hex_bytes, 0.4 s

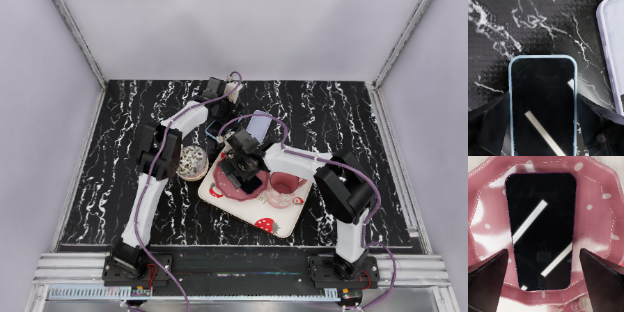R 30 920 462, -28 90 34, 75 -2 67, 84. L -23 939 718, 42 74 52, 80 -2 -60, 75. Camera 959, 0 86 50, 100 0 0

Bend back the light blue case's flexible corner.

99B8565D06C398640A8238D48DB3A293978348E9B8
